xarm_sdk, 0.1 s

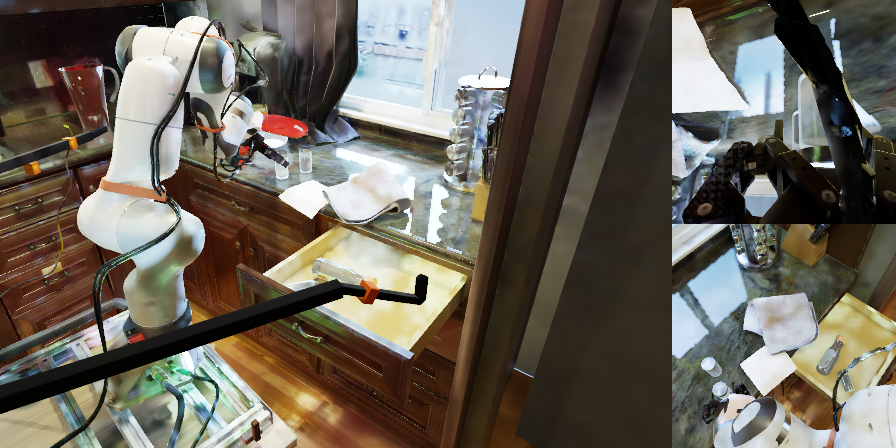R 601 372 61, 71 -14 -70, 18 98 -1, 64. Camera -223 -762 639, 59 62 -51, 73 -69 0
arm.set_servo_cartesian([600.5, 372.5, 61.5, -179.0, 45.9, 170.4])
arm.set_gripper_position(616)

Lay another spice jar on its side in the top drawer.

arm.set_servo_cartesian([606.1, 377.0, 55.3, -180.1, 45.8, 170.1])
arm.set_gripper_position(214)
